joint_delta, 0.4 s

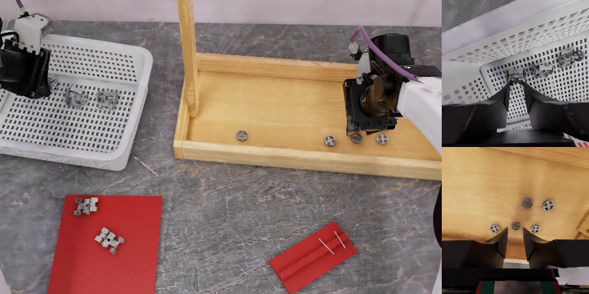R joints 4 121 91 -37 1 -2, 460 -267 39, 40 3 -92, 10 -99 1, 36. L joints 14 132 109 -37 19 31, 535 399 47, 53 -21 -82, -38 -93 -1, 31. Camera -23 -3 841, 47 2 -88, 3 -100 0

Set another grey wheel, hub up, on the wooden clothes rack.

R501501497501501501501 L500505480498496503469
